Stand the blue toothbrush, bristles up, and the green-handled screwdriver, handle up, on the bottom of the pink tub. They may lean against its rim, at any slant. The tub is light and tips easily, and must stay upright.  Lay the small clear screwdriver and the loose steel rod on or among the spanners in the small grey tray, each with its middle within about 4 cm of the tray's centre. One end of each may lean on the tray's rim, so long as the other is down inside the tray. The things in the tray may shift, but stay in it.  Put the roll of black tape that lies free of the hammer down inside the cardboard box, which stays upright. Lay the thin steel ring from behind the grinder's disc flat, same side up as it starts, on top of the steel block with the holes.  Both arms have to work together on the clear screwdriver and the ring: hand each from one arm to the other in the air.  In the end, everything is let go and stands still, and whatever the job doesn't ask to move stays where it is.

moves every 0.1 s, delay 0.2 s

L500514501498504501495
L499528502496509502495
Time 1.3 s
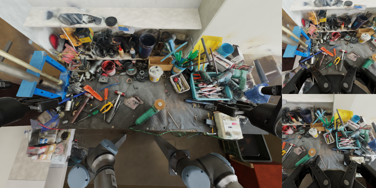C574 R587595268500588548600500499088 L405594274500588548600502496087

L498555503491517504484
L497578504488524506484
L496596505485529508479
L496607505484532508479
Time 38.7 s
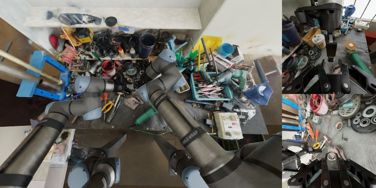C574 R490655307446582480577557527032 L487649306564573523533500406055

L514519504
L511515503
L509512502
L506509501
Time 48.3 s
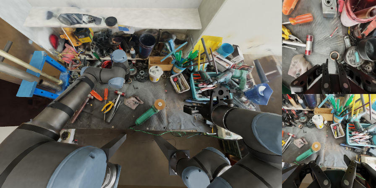C574 R568622269497594534600500508087 L472679332500600502515498599028

hold
hold
hold
hold
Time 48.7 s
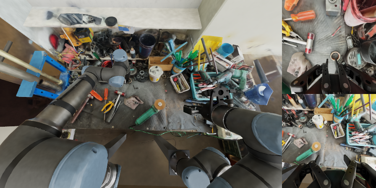C574 R568622269497594534600500508087 L472680332500600500510500599028

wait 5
L500504499
L500508499
L500515499
L499522499
L499527499
L499530499
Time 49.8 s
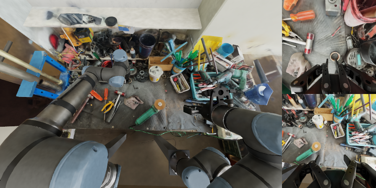C574 R568622269497594534600500508087 L472681332500600500510500600028

L499528499
L499526499
L499521499
L500517499
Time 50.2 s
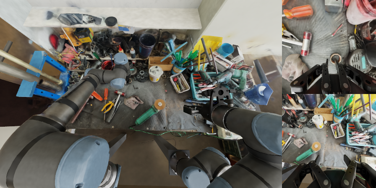C574 R568622269497594534600500508087 L471688332500600500510500600028

L500512499
L500509499
L500506499
L500504499
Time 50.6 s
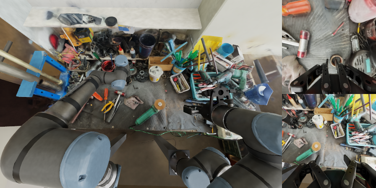C574 R568622269497594534600500508087 L471692332500600500510500600028

L500502499500500500472
L500502499500500500472
L500501499500500500472
hold
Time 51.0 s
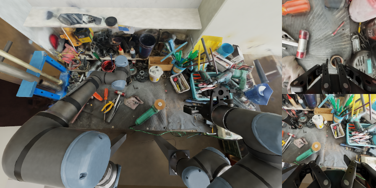C574 R568622269497594534600500508087 L471693332500600500510500600027

L500501499500500500486
L500500500500500500493
L500500500500500500493
L500490500499500500493
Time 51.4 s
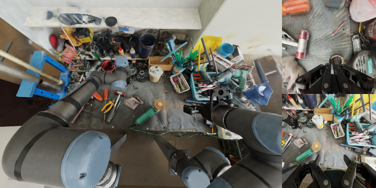C574 R568622269497594534600500508087 L471693332500600500510500600007

L500480500
L500460500
L501441502
L507426506500496498493
L514417509499492496493
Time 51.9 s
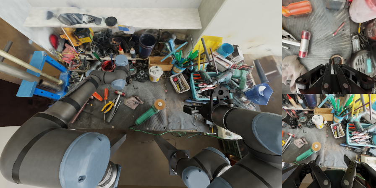C574 R568622269497594534600500508087 L471690332499600499510501599007

L532419520497482492493
L549422529495473488493
L569435540492462484493
L584449548490454481493
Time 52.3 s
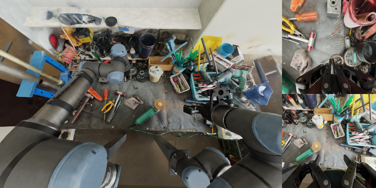C574 R568622269497594534600500508087 L474672334503600498503502600007

L594460554488448478493
L600466558487446477493
L602470560486444476493
L603472561486444476493
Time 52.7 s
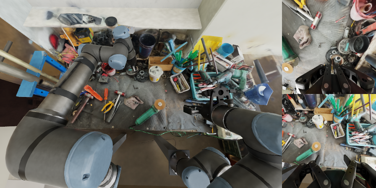C574 R568622269497594534600500508087 L492659345519598494469511594007

L599482560486444476493
L595492559487445477493
L580504552488452479493
L566513544490459482493
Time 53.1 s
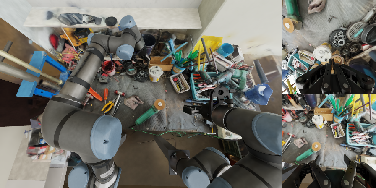C574 R568622269497594534600500508087 L517653360540592498434530568007

L549515533492470486493
L535515524494478490493
L524511516496485493493
L516508510498490495493
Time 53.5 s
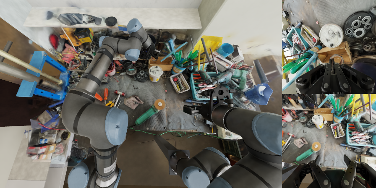C574 R568622269497594534600500508087 L533655371552585507420546538007

L510504506499494497493
L506502503500497498493
L504502501
L503501500
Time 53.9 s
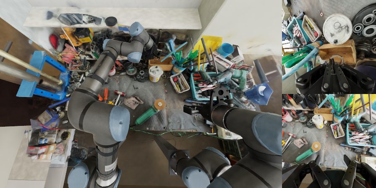C574 R568622269497594534600500508087 L537658374555583510419551529007

L502500499
L502500499
hold
hold
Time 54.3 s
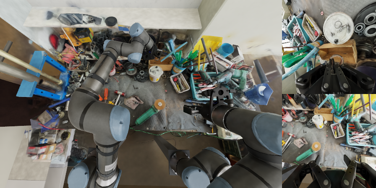C574 R568622269497594534600500508087 L538658374556582511419551528007

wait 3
L502505501
L504510501
L508521501
L512530502
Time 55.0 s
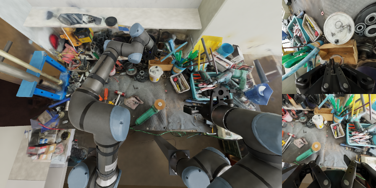C574 R568622269497594534600500508087 L538659374556582511419552528007

L514537502
L515542502
L515543503
L515544503
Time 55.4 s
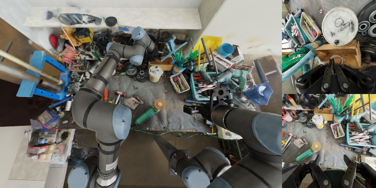C574 R568622269497594534600500508087 L541664375556582511419552528007

L515542503
L514540503
L512533503
L510527503
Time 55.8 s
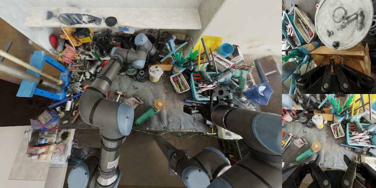C574 R568622269497594534600500508087 L545675375556582510419552528007

L507520503
L505515502
L504510502
L502506502
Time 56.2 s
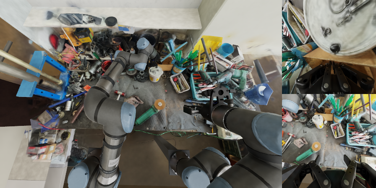C574 R568622269497594534600500508087 L547682375556582510419552528007

L501504501500500500514
L501502501500500500513
L500501501500500500513
L500500501500500500513
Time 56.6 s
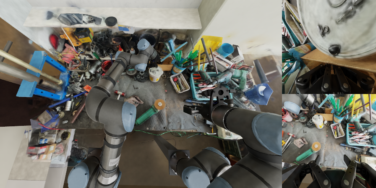C574 R568622269497594534600500508087 L548684376556582510419552528007

hold
hold
hold
hold
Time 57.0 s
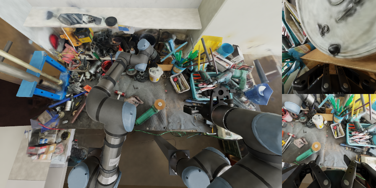C574 R568622269497594534600500508087 L548684376556582511419552528020

L497492499
L494485499
L489469498
L484454497
L480444497
L478439496
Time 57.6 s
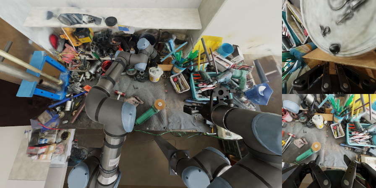C574 R568622269497594534600500508087 L547682375556582510419552528020

L474435494
L472432492
L458434479500501502514
L445436468500501505514
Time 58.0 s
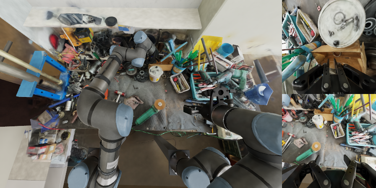C574 R568622269497594534600500508087 L542668375556582510419552528020

L433445453500505513528
L424452443500509522527
L419461434500513531529
L416467428499517538527
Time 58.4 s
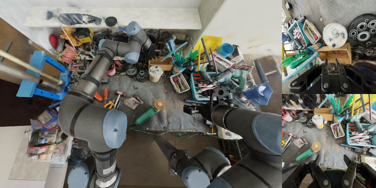C574 R568622269497594534600500508087 L530653368552585509417548529033

L414471425499519543528
L415473423499520546526
L422475429499519543523
L430477437499517539521
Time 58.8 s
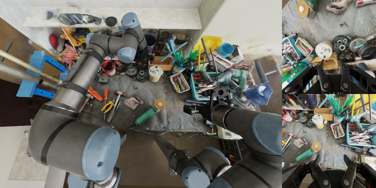C574 R568622269497594534600500508087 L511646352526596504411523540060

L444481450499514531513
L456484461499511525512
L469488472500508517506
L479491481500505512500
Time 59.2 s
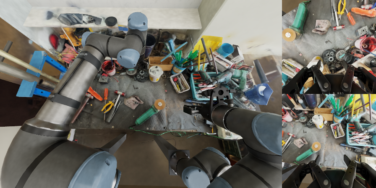C574 R568622269497594534600500508087 L493641337494600502415494552082

L487494488500503507500
L493496493500502504500
L497497496
L499498497
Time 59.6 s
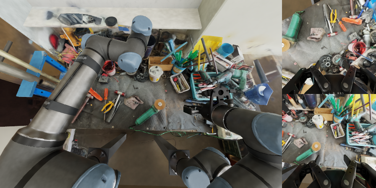C574 R568622269497594534600500508087 L487639332482598502419484557087

L499498498
L500498499
hold
hold
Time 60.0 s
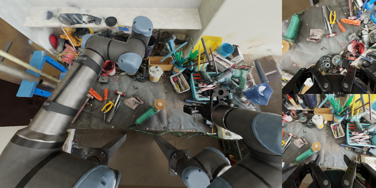C574 R568622269497594534600500508087 L487638331481598502420483557087

hold
hold
hold
hold
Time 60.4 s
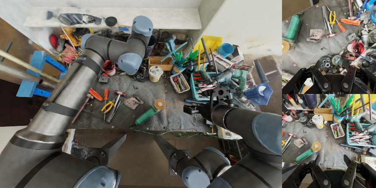C574 R568622269497594534600500508087 L487638331481598502420483557087

hold
hold
hold
hold
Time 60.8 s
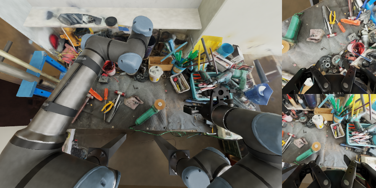C574 R568622269497594534600500508087 L487638331481598502420483557087

hold
hold
hold
hold
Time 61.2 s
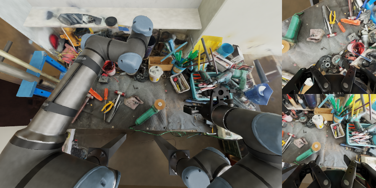C574 R568622269497594534600500508087 L487638331481598503420483557087

done
